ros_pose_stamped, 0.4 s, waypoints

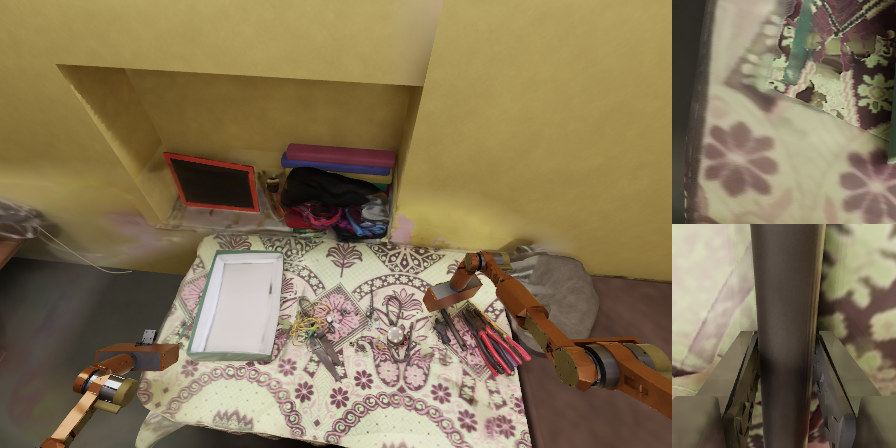R 690 -340 15, 0 1 -100, 34 -94 -1, 17. L 537 487 86, 50 4 -86, 1 -100 -4, 84. Base. Camera 254 1 995, 62 0 -78, 1 -100 0
right_pose: {position: {x: 0.6900, y: -0.3405, z: 0.0145}, orientation: {x: -0.985, y: -0.173, z: 0.001, w: 0.004}}
right_gripper: {position: 0.0172}
left_pose: {position: {x: 0.5368, y: 0.4871, z: 0.0858}, orientation: {x: -0.965, y: 0.000, z: -0.260, w: 0.021}}
left_gripper: {position: 0.0840}
base: {forward: 0.0000, left: 0.0000, turn_left: 0.000}

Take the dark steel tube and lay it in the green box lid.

right_pose: {position: {x: 0.6916, y: -0.3437, z: 0.0248}, orientation: {x: -0.985, y: -0.174, z: -0.001, w: 0.002}}
right_gripper: {position: 0.0000}
left_pose: {position: {x: 0.5381, y: 0.4855, z: 0.1032}, orientation: {x: -0.965, y: -0.002, z: -0.262, w: 0.019}}
